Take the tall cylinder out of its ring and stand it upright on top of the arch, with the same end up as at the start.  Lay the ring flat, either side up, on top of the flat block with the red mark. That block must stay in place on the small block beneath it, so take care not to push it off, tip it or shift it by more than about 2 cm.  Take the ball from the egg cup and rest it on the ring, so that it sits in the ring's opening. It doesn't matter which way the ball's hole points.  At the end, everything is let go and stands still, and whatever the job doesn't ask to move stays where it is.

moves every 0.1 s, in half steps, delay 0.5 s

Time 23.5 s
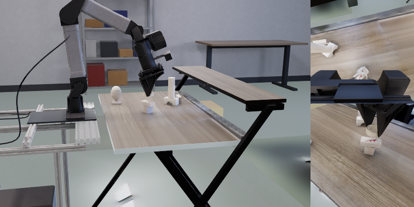C513 R494576604536593502498502400039

R506506500
R504504500
R503502499
R503504499
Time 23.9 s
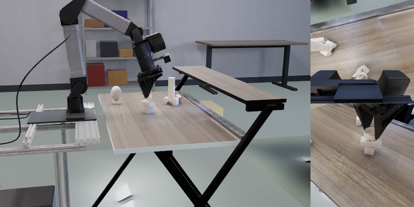C513 R492578604534594501497502400039

R503504499
R501502498
R501502498
hold
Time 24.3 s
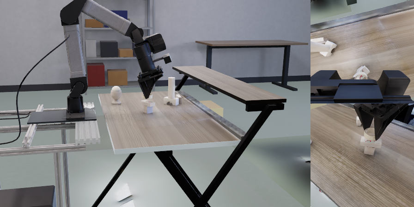C513 R493579604534594501497502400039

hold
hold
hold
R502504501
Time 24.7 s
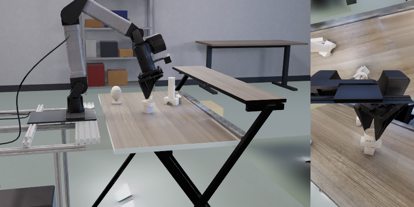C513 R493579604534594500497501400039

R501510503
R501516503
R501518503
R504516501
R506508502
R506502502
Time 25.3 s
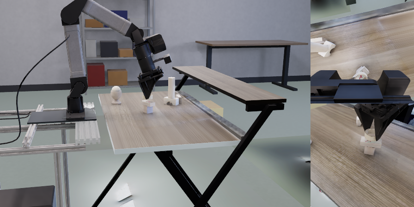C513 R493579604535594499497500400039

R504500501
hold
R500500500500500500524
R500498500500500500524
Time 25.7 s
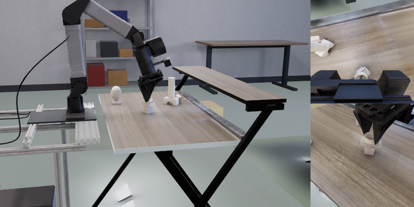C513 R493582604534594499497500400039

R500498500500500500516
hold
hold
hold
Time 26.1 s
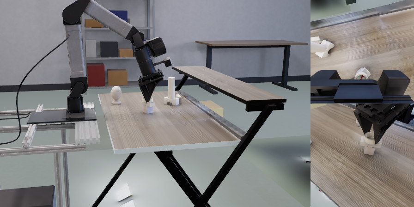C513 R493582604535594499497500400043

R496476500
R491452501
R481432512499496504500
R473414522499490504500
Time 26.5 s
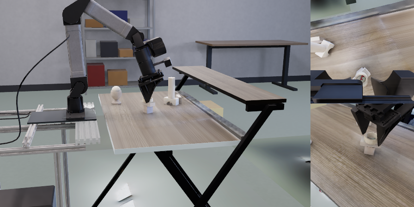C513 R493582604535594499497500400063

R458416540499482508500
R438430547497476514500
R430448547495476519500
R423458548494474523500
R424460549492472523500
R435464542493476519500
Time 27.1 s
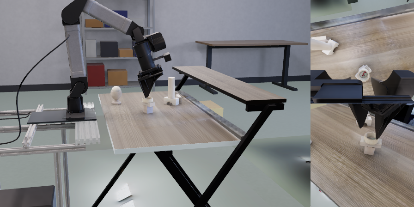C513 R492576607534594500501500400063

R435470544492474521500
R434478546493474525500
R440482542494476523500
R438484546494476523500
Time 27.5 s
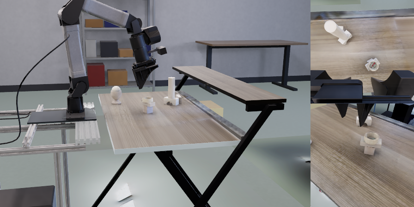C513 R484570617526596503517498401063

R435484551495474524500
R435484555496474522500
R438490554499478521500
R443492545499486519500
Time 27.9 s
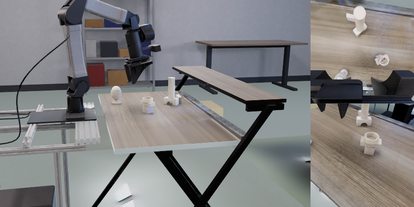C513 R475568626518598502533496406063

R451494540500490517500
R457492535501492515500
R466490530501494513500
R473486522504498512500
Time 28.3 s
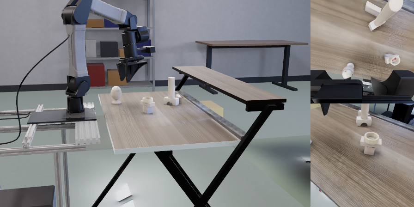C513 R467568635510599500548495412063

R479490516504500512500
R481494512503502510500
R483500513503500510500
R482502515504500508500
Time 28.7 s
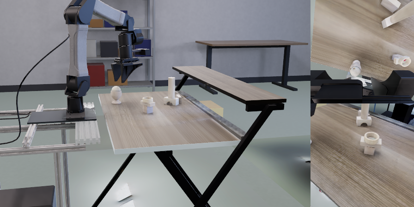C513 R461570640506600498555495417063

R483506513504500508500
R484508513504500508500
R487508512504500508500
R488506509504502508500
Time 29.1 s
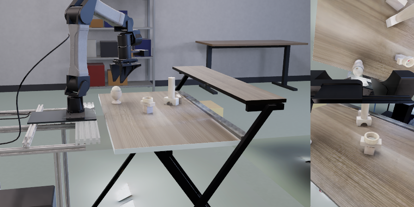C513 R459570642504600498556496417063

R488504509506502507500
R489502507506500507500
R489502507506500507500
R490500509506500507500
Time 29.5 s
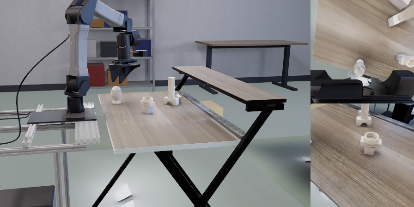C513 R458571643504600497556496417063

R493498508504500506500
R494498504
hold
hold
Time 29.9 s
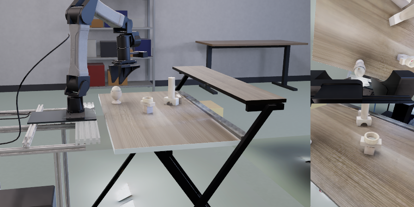C513 R458572643503600497556496417063

hold
hold
R503512499
R503522497
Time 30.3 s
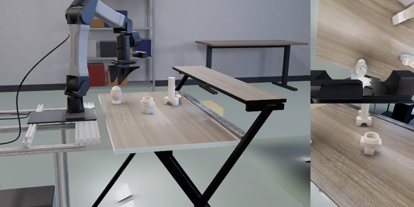C513 R457572644501600499556499417063

R503522497
R503524497
R504524501
R504526501
R504526500
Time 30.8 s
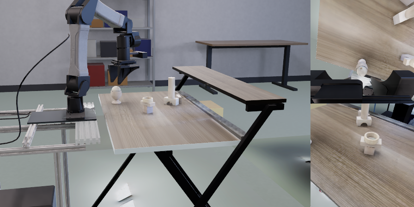C513 R456572644500600500556500417063

R504520500
R504520500
R504520500
R504518500
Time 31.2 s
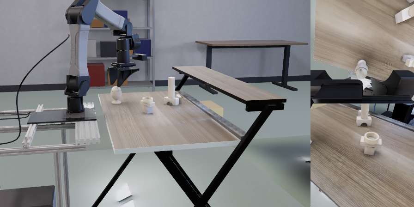C513 R456575644500600499556499417063

R504512500
R504508500
R503508499
R503506499
